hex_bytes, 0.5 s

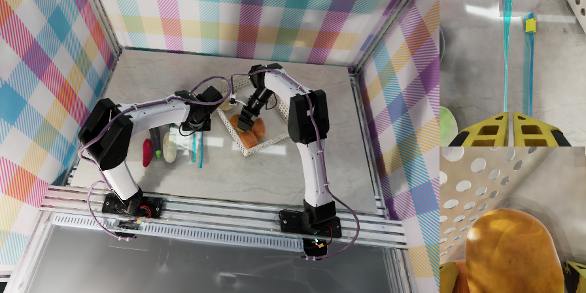R 106 827 547, -43 87 -25, 24 37 90, 87. L -73 778 502, -8 91 41, 100 9 0, 3. Camera 860, 2 88 47, 100 -2 0

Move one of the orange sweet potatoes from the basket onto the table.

7F17F18048008008001F98058018027FF80F805FFF
